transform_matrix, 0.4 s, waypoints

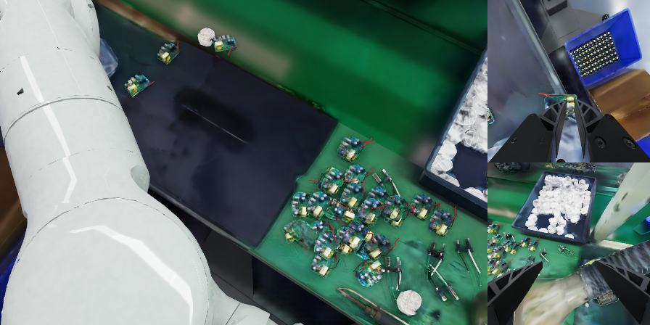R 357 -316 229, 53 14 -83, 25 -97 -1, 89. L 134 692 39, -1 0 -100, -91 42 1, 18. Camera 39 141 805, 31 20 -93, 55 -83 0
right matrix: 0.808 0.247 0.535 0.357 0.202 -0.969 0.141 -0.316 0.553 -0.006 -0.833 0.229; gripper: 0.089
left matrix: -0.420 -0.908 -0.015 0.134 -0.908 0.420 -0.001 0.692 0.007 0.013 -1.000 0.039; gripper: 0.018

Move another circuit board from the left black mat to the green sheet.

left matrix: -0.369 -0.930 -0.001 0.177 -0.930 0.369 -0.001 0.599 0.001 0.000 -1.000 0.077; gripper: 0.000
